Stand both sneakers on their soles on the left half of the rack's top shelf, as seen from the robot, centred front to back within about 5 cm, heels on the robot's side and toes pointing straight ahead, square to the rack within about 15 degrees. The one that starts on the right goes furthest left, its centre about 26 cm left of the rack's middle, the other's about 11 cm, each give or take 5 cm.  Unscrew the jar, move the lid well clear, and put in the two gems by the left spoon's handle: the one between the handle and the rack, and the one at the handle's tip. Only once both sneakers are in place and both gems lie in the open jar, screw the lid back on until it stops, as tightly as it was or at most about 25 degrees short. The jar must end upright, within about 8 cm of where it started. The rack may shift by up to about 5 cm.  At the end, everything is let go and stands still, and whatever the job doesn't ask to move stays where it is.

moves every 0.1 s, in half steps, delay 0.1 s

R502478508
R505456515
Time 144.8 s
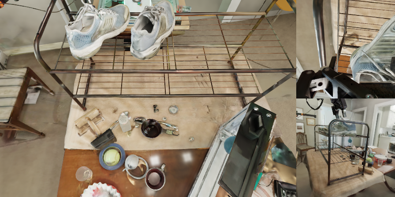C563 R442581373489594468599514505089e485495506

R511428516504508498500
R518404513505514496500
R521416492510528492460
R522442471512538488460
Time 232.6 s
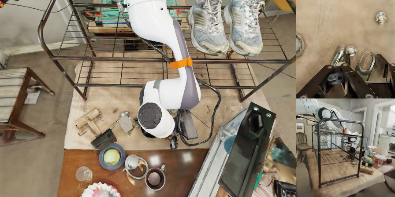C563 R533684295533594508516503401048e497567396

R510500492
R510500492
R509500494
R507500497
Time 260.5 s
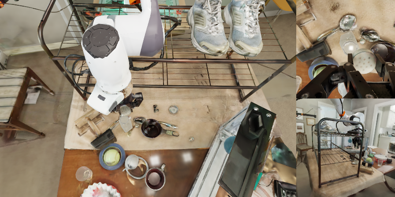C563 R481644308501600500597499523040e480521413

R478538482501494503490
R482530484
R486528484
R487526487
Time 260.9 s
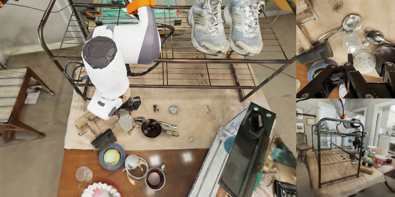C563 R479649307500600500597499525040e479524410

R485524486
R485524486
R485524486
R487520487
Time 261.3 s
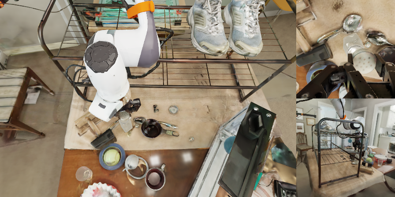C563 R479653307500600500597500525040e479526409

R486514489
R486508489
R486504489
R487504490
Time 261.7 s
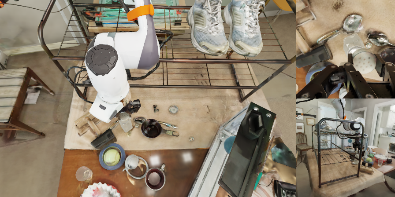C563 R478654307500600500597499525040e479527409

R487504490
R489504491
R494504494
R499502497
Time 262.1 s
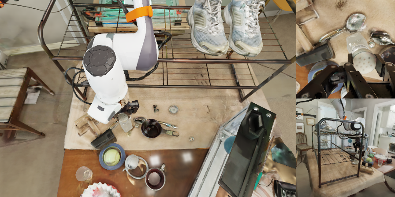C563 R477654306500600500597500526040e479528408

hold
R503500502
R502498504
R500498504
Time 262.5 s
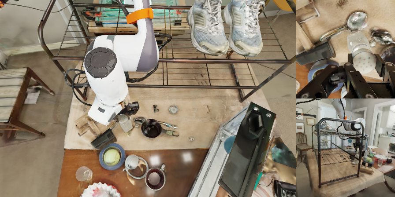C563 R477655305499600500596501526040e479528408

R500498504
R498498503
hold
hold
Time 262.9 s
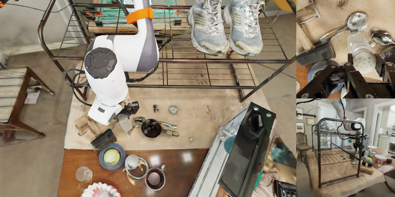C563 R477655305499600500596501526040e479529408

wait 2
R502512504499506497490
R501524505499510497490
R503532507499514497490
R504530505499512497490
R505530503498510499490
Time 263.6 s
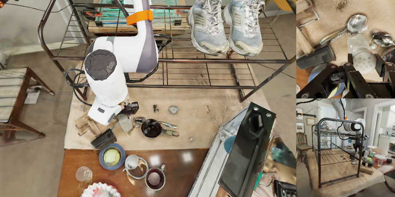C563 R476657307499600502597500524040e479529407

R504526500497508498490
R504526498496506500490
R504526498496506500490
R504526500496504500490
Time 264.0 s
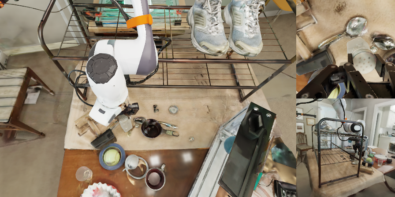C563 R476660307499600502597500522040e479531406

R504526500494504499490
R504520500496504500490
R504514500496504500490
R504510500
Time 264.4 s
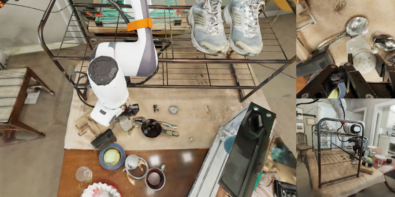C563 R476662307499600502598500522040e479532406

R503510502
R503510502
R503510502
R503510502
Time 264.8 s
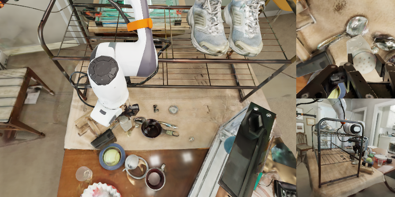C563 R476662307499600501598500522040e479532406

R502510504
R502510504
R502510504
R502510504
R502510504
R502510504
R502510504498544499490
R502510504498586499490
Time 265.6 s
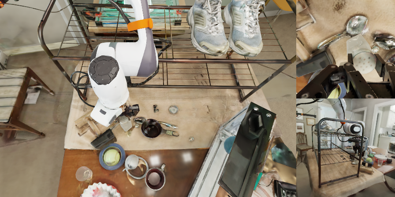C563 R477662307499600501598501519040e480532406

R502510504498618499490
R504510505497632501490
R503510507499638502490
R503510507499640502490
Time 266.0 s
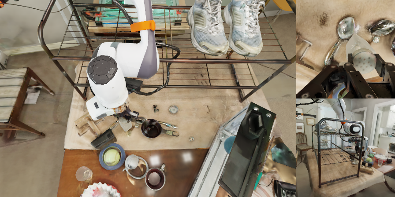C563 R477662307500600501593500463040e484532405

R503510507500642500490
R501510505500642500490
R501510505500644500490
R501510505500644500490
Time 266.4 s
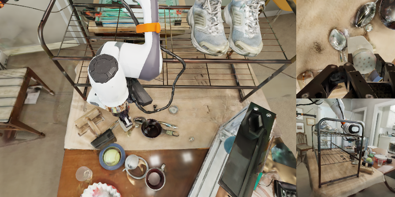C563 R477662307500600500544500410040e490532406

R502506501501600498490
R502504497501558498490
R502504497503526499490
R501504498504512498490
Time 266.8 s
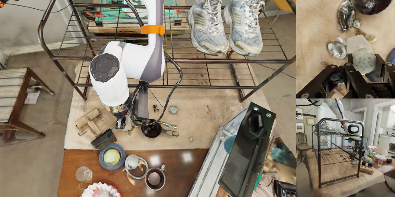C563 R477662306499600499496499400040e495532406

R504504498504506498490
R504504498
R504504498
R504504498
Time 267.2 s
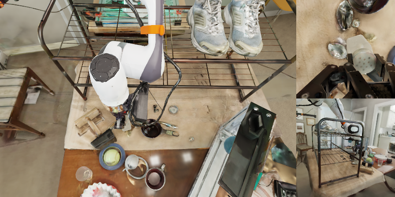C563 R476662306499600499493499400040e495532405

R504504498
R504504498
R504504500
R504504500
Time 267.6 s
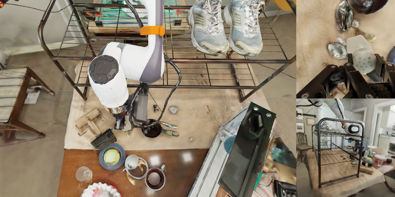C563 R476662306499600500492500400040e495533405

R503504502
R503504502
R503504502
R503504502498516499527
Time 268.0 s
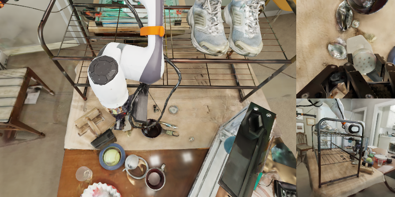C563 R476662306499600501492501400040e495533405

R503504502498532499527
R503504502500544500527
R500500500499550502520
R497492498498536503510
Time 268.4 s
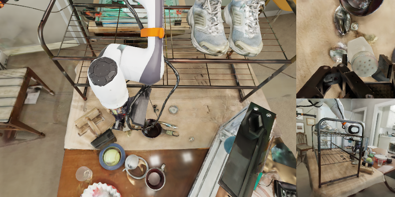C563 R478664307501600501477501403061e495534405

R494486494498520503500
R493462496498508503500
R491440495
R492410498
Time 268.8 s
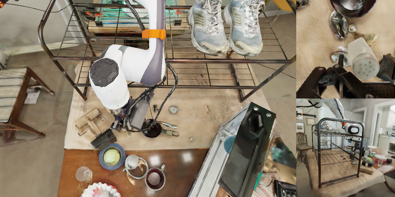C563 R478664306501600501466501406067e496534405

R495384501
R496376507
R495380511
R492412516
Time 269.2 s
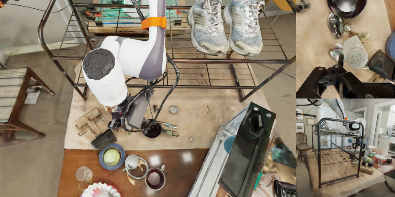C563 R478653304502600500465501406067e496530407

R490442520
R489466522
R488478523501500505500
R488480523501500505500
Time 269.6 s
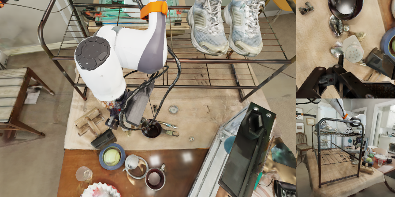C563 R478646303503600500465501406067e496527409

R489480522501500505500
R491478518
R496480514
R499486509
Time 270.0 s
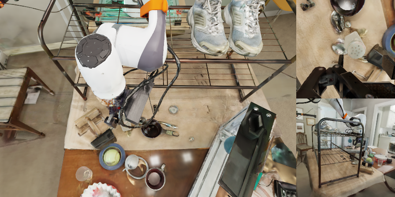C563 R477645305500600501465501406067e496525410

R500494504
hold
R499504497
R499506495
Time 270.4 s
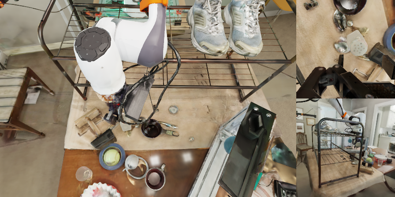C563 R477643307500600501465501406067e496523411

R499504495
R500504493
R500504493
R500504493
R500504493
R500504493
R500504493
R499504495
R500504496
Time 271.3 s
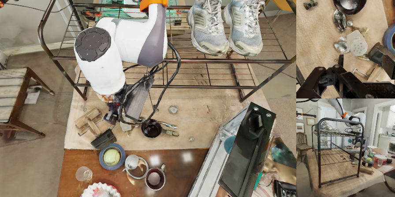C563 R477643307500600500465500406067e496523411

R500504496
R500502496
R500500496
hold
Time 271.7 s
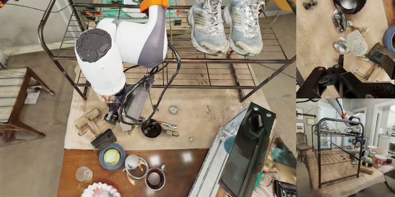C563 R477644307500600500465500406067e497524411

hold
hold
hold
hold
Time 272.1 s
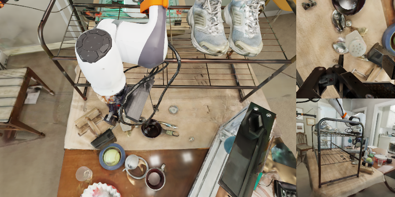C563 R477644306500600500465500406067e497524411

done
